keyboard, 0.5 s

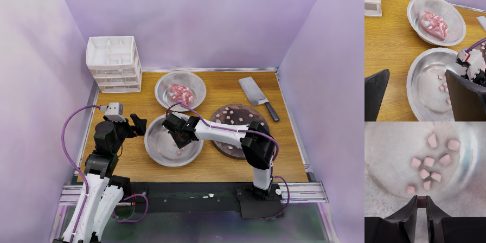R -6 894 390, -21 92 34, 84 0 54, 12. L -195 717 417, 24 25 94, 94 -30 -16, 86. Camera 965, 0 87 50, 100 0 0

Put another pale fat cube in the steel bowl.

R> a10 f15 s1 x12
